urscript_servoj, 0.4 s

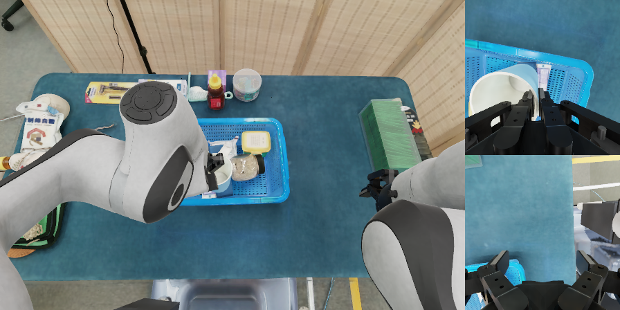R joints 0 -40 -1 -153 0 113 44, 333 -252 299, 0 0 -100, -100 -1 0, 85. L joints -12 -18 -7 -149 -9 136 105, 410 97 227, 7 -10 -99, -30 95 -11, 5. Camera 215 15 826, 39 2 -92, 10 -99 2
servoj([0.0080, -0.6962, -0.0146, -2.6761, -0.0034, 1.9809, 0.7738]) # right
rq_move(0) # right
servoj([-0.2112, -0.3094, -0.1252, -2.5922, -0.1560, 2.3704, 1.8256]) # left
rq_move(239) # left

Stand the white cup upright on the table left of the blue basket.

servoj([-0.1598, -0.4533, -0.0331, -2.6992, -0.1398, 2.3019, 1.9611]) # left
rq_move(255) # left
